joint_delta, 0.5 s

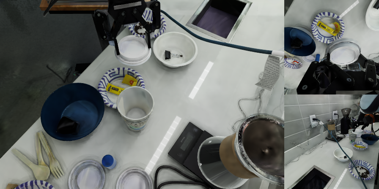R joints 38 11 -20 -116 2 151 4, 652 221 189, 39 11 -91, -26 97 0, 75. Camera 959 240 540, -46 1 -89, 1 100 0

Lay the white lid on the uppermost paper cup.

R424631545706543421457485
